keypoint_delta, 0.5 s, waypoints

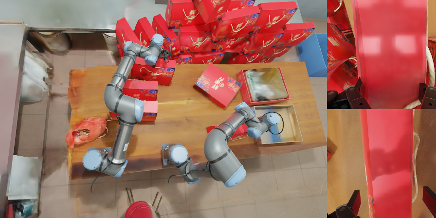R 781 1222 202, 0 100 0, 19 0 -98, 88. L 95 1279 720, 0 100 0, -8 1 -100, 70. Camera 1515, 13 96 25, 99 -13 0

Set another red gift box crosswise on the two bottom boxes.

R500500500 L499499500502500540495501460
